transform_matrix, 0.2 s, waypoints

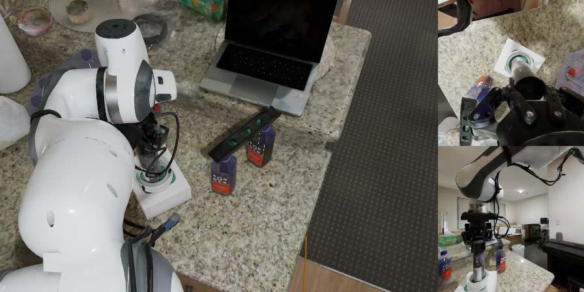R 477 197 228, 0 -1 -100, 29 96 -1, 51. Camera -10 -130 1034, 54 16 -83, 29 -96 0
matrix: -0.958 0.285 -0.002 0.477 0.285 0.958 -0.006 0.197 0.000 -0.006 -1.000 0.228; gripper: 0.051

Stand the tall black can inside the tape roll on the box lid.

matrix: -0.960 0.282 0.000 0.483 0.282 0.960 -0.003 0.200 -0.001 -0.003 -1.000 0.215; gripper: 0.011
